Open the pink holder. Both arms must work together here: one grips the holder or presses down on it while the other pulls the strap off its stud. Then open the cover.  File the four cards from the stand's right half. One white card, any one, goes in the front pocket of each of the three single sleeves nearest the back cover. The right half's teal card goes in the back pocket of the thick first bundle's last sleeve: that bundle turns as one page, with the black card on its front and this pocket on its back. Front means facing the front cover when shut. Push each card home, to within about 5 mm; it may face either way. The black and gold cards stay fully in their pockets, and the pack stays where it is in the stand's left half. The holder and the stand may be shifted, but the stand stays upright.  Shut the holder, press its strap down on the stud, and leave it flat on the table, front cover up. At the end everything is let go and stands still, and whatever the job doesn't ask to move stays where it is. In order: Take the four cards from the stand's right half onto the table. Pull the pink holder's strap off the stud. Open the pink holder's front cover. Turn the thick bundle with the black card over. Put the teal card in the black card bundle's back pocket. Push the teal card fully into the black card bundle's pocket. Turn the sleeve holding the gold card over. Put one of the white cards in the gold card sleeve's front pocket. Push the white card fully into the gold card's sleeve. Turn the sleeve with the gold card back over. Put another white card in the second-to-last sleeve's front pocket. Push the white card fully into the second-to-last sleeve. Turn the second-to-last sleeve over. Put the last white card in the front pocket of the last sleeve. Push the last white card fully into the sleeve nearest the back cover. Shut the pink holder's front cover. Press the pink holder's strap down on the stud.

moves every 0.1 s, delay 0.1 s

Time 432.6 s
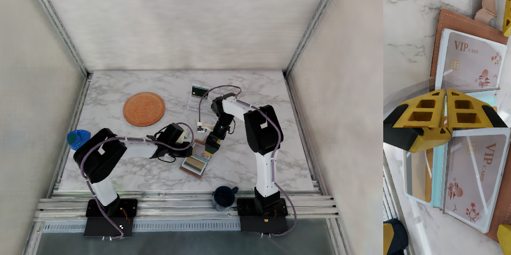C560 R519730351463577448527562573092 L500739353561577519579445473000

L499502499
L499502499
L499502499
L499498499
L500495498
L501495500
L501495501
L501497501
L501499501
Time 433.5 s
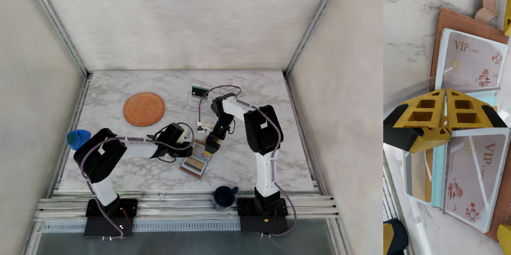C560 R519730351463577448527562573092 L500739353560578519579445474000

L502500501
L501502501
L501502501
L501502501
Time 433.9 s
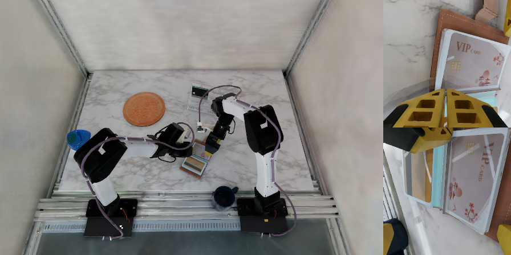C560 R519730351463577448527562573092 L500739353560578519579445474000

hold
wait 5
R499500496
R497500492
R495499488
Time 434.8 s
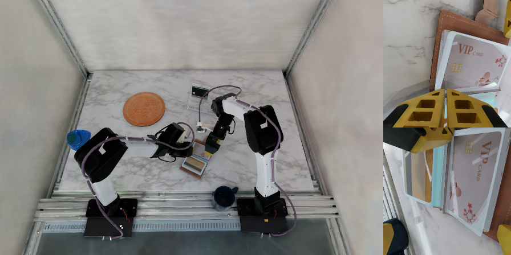C560 R520730350463577447527563573092 L500739354560578519579445474000

R492497488
R490492491503500502500
R489489489502500503500
R488485487501500503500
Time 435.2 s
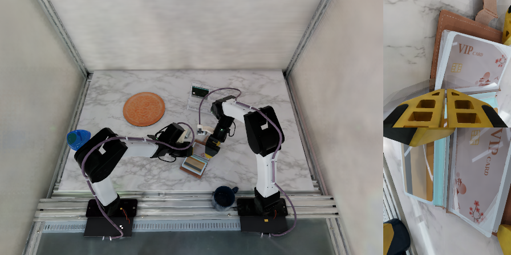C560 R520731347464577447529563572092 L500739354560578519579445474000

R489480489501500503500
R490481492502500504500
R491482493502500504500
R491482494501500505500
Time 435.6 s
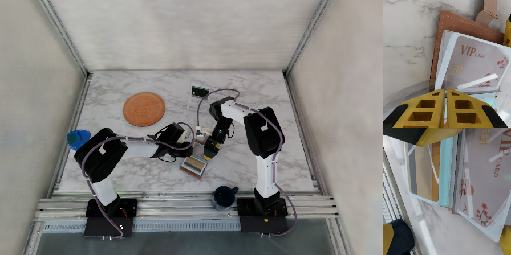C560 R519731346466578447531562572093 L501739353560578519579445474000

R491483494501499505500
R491483495501499505500
R491483495501499505500
R492484495501500505500
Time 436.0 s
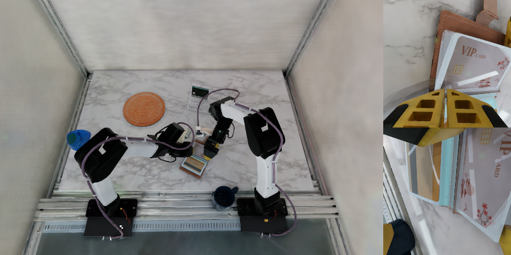C560 R519730346466578448531562572093 L501739353560578519579445474000

R492486495500500505500 L499502500
R494491496499500504500 L499503500
R496497497498501503500 L498503501
R497500499498501503500 L498504501
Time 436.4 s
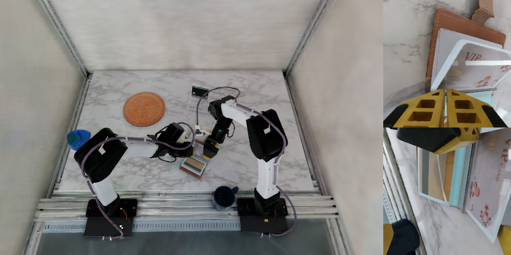C560 R517726345465579449529561574093 L501739353561577517578444473000

R498500499 L498504501
R498500499 L498504502
L498504502
L498504502
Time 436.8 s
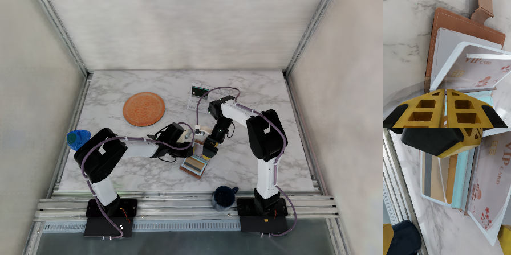C560 R517726345463578449528562573093 L501738353562577517578443473000

L497504502
R501502499 L497504502
R502503500 L497504502
R502503500 L497504502
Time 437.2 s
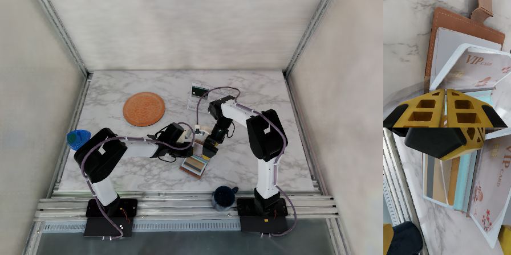C560 R516726344462577449528563573093 L501738353562577517578443473000

R502503500 L498504502
R502503500 L497504502
R502503500 L487495502
R502503500 L477485502
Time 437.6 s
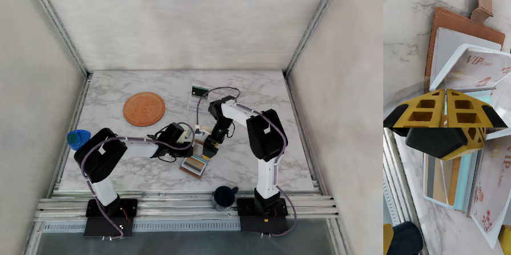C560 R516726344461576448527563573093 L501738353562577517578443473000

R502502501 L465479505
R504503503502499497500 L456472509
R504504504502499496500 L456467512503501498500
R504504504502499496500 L471467511504503496500
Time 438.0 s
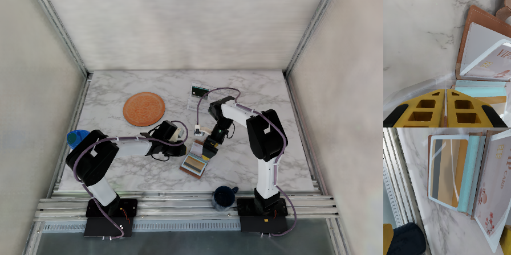C560 R515725343459575447526565571093 L491737354557581516582447479000

R502502501502499496500 L475463506505504495500
R500500497502499497500 L476459504505505495500
R497498494502499498500 L472451507506504495500
R497498495 L479454508507504494500
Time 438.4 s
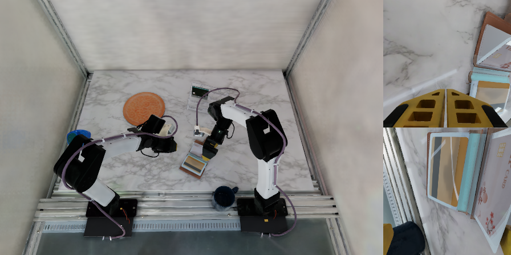C560 R515726343461575447526564572093 L480732355555582515583447480000

R496497493 L482450508507505494500
R495495492503502499500 L482447506507505494500
R493494491504502499500 L478441507507504494500
R492495495505502500500 L483447506508504494500
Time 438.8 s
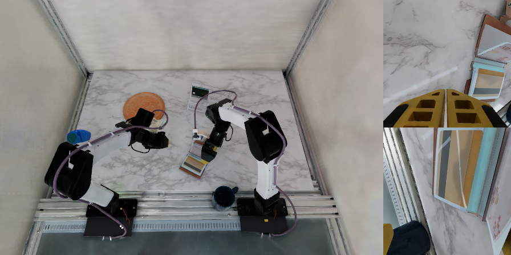C560 R515726338464575444527565571093 L472723356556582514583447480000

R491498498509503499500 L483448503508504494500
R490502498512504498500 L480449501507504495500
R490504497515504497500 L476444502507503495500
R490503502515504497500 L481448503508503494500
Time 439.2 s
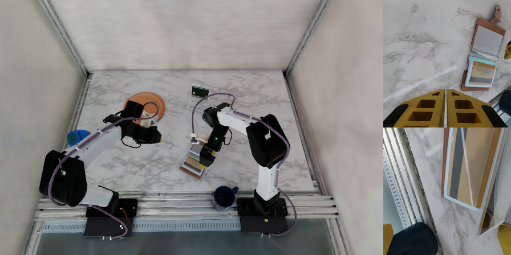C560 R513725333466577446528563573093 L466714357556582514582447480000

R489505503519505496500 L490460500508504495500
R487509501523506494500 L498473497507505495500
R484511495526506492500 L501478499507504495500
R480511496529507492500 L501476503508503495500
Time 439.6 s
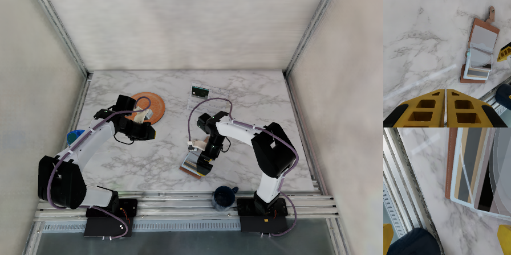C560 R512727327473586456532551580093 L462708356557582512582446480000

R480506516530509492500 L502476505509502494500
R482501535530510492500 L502476506509502494500
R485495547527510494500 L502478506509501495500
R486491550523509497500 L502483506507501496500
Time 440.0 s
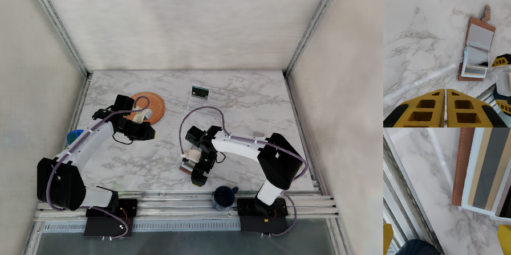C560 R509730323484595475536529588093 L462705356559580514580445477000

R485490545519507499500 L501491504504500498500
R488493538515506499500 L500498504
R490496532512505499500 L500500503
R491496529511504499500 L500500503
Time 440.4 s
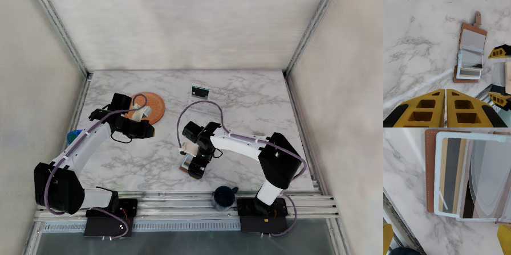C560 R508727332487598488541516590093 L462702357561578516579444474000

R491496527510504499500 L500501503
R492495527510504499500 L500500503
R493495526509504499500 L500501502
R494496523508504499500
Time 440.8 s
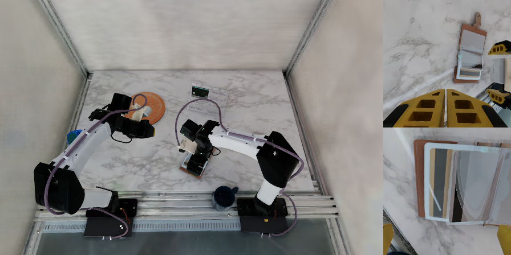C560 R507727335489599492541512590093 L462702357561578517579444474000

R494497519507504500500
R494498517506504500500
R494498516506503501500
R493498516506503501500
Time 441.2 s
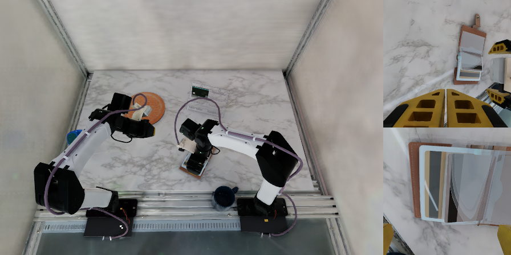C560 R507726336490599494541510591093 L462702358561577517578444474000

R493498516506503501500
R493498515505503501500
R494498512504503502500
R495499509503502502500
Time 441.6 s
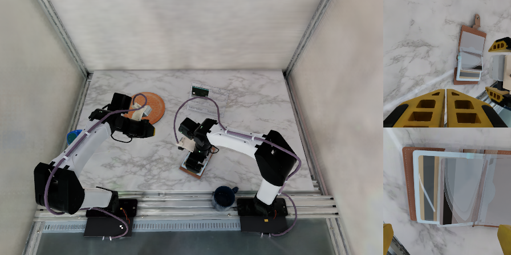C560 R506726338491600497543507590093 L462702358561577517578444474000

R496499506502501502500
R497499504
R497499503
R498500502
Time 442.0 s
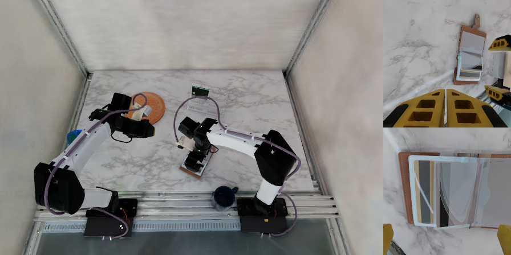C560 R506726339490600498544506590093 L462702358561577517578444474000

hold
hold
hold
hold
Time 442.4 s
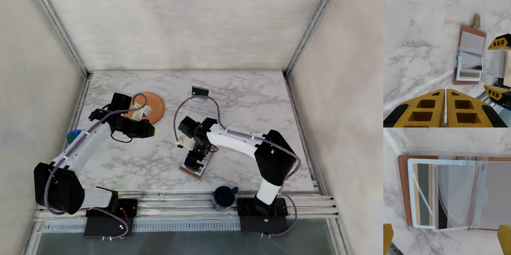C560 R505726340490599499544505590093 L462702358561577517579444474000

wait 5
R500509500496500498500
R499516501493501497500
R499521502490501496500
R500517499491500497500
R498511496493499499500
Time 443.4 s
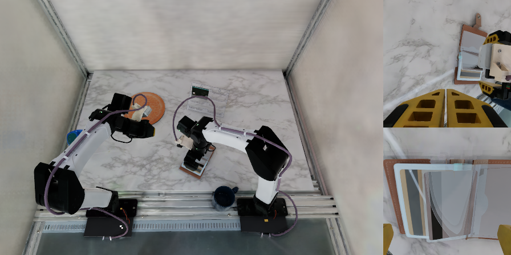C560 R505731342494600495546508588093 L462702357561578517579444474000

R499508494494499500500
R499507493494499501500
R499508494494499500500
R499508494495499501500
